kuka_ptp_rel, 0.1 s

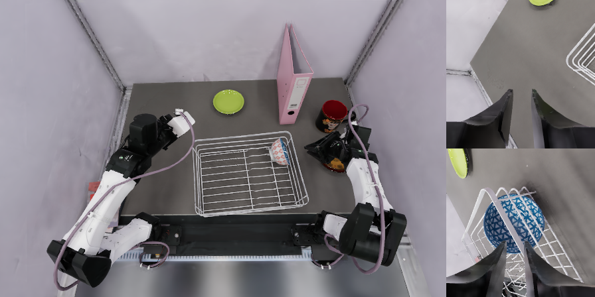R joints -17 65 41 -25 -31 43, 290 -285 149, 67 33 -67, -46 -52 -72, 22. L joints -22 55 59 -30 1 40, 302 214 284, 82 -33 -46, -56 -61 -56, 24. Camera -154 16 964, 48 3 -88, 0 -100 -3

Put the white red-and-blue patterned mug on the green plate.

R: PTP_REL {A1 3.14, A2 1.64, A3 -0.44, A4 3.48, A5 0.64, A6 -0.71}
R: GRIP(21.7)
L: GRIP(23.3)
